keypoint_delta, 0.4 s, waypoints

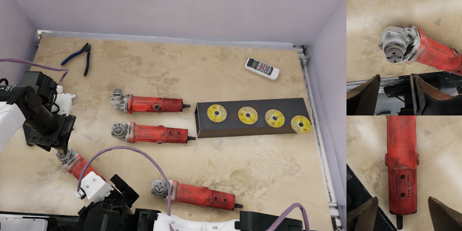R -173 737 71, -59 61 52, 66 0 75, 71. L -327 693 207, 1 100 0, 98 -1 -21, 47. Camera 822, 2 91 41, 100 -2 0

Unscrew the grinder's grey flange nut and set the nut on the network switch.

R493533502502498505496499497 L500502502495500502504500501
